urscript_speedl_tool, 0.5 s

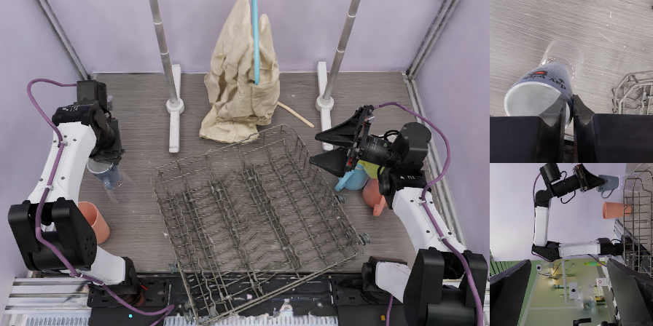R 151 679 422, -93 1 37, -1 100 -3, 88. L -358 806 473, -16 93 34, 97 9 23, 9. Camera 977, -2 87 49, 100 2 0

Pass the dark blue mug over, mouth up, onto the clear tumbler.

speedl(in_tool([0.000, 0.000, 0.000, 0.00, 0.00, 0.00]), a=5) # right
rq_move(0) # right
speedl(in_tool([0.034, -0.007, -0.074, 0.00, -0.01, 0.00]), a=5) # left
rq_move(154) # left
